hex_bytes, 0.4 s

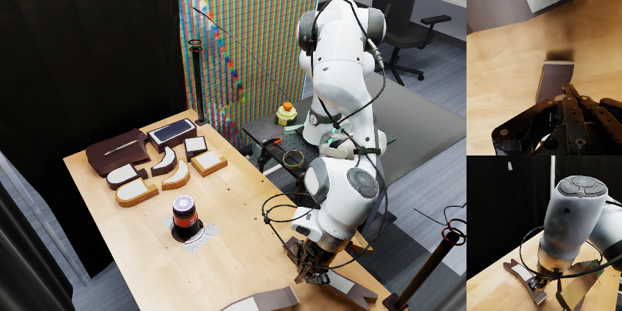R 170 826 427, -25 96 -10, 39 1 -92, 1. Camera 940, 0 68 73, 100 0 0

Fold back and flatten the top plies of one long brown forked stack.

800801807800800800FDD
